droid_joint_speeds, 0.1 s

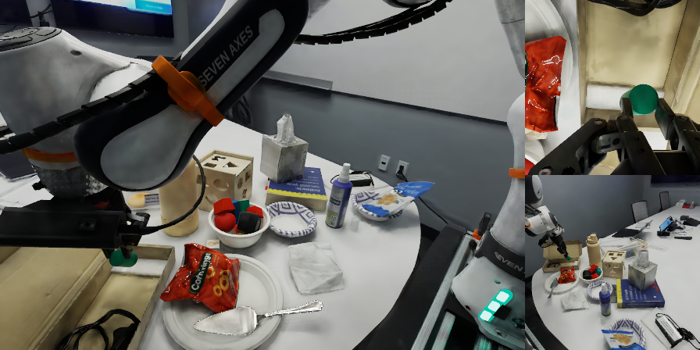R joints 38 39 11 -93 -29 129 106, 499 478 106, 18 -15 -97, 66 75 1, 28. Camera 75 565 446, 63 -65 -43, -70 -71 6

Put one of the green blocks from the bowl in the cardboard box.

[0.05, 0.07, -0.02, 0.11, 0.02, -0.04, 0.14, 1.00]
